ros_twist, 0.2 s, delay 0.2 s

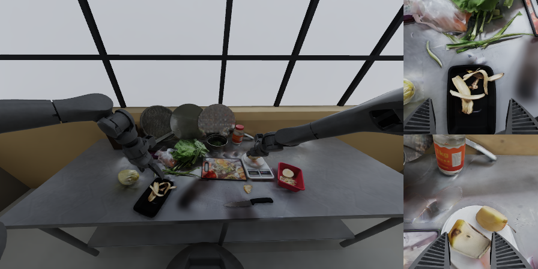R 666 -354 99, 59 -15 -80, -11 -99 11, 70. L 448 286 168, 15 -6 -99, -35 -94 0, 119. Base. Camera 53 24 672, 84 0 -54, 0 -100 0

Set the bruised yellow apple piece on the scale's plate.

right_twist: {linear: {x: 0.006, y: 0.001, z: 0.004}, angular: {x: 0.00, y: -0.02, z: 0.00}}
right_gripper: {position: 0.066}
left_twist: {linear: {x: 0.000, y: 0.000, z: 0.000}, angular: {x: 0.00, y: 0.00, z: 0.00}}
left_gripper: {position: 0.119}
cmd_vel: {linear: {x: 0.000, y: 0.000}, angular: {z: 0.00}}
